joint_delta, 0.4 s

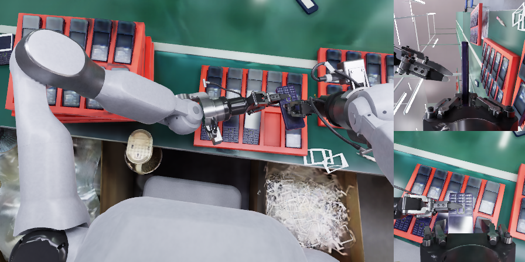R joints -68 -71 16 124 138 -21 -18, 408 -259 237, 35 19 -92, 34 -94 -7, 63. L joints 143 75 -76 -106 -9 14 -41, 440 -240 202, 34 -94 -6, -2 6 -100, 11. Camera 119 -29 942, 25 3 -97, 13 -99 0

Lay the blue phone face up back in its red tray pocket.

R478499518492515504512500 L500500500500500500500489
